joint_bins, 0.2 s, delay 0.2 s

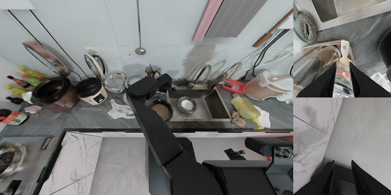R joints 14 20 -30 -33 -48 -5 15, 133 -552 -321, 12 -34 -93, -94 -34 0, 43. L joints 83 -28 -100 69 45 -52 -58, 662 187 120, 26 15 -95, -94 25 -22, 34. Torso joints 60. Base. Camera 215 315 756, 50 1 -87, 0 -100 -1

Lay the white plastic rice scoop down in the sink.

128 128 128 128 128 128 128 111 128 128 128 128 128 128 128 89 128 128 128 128
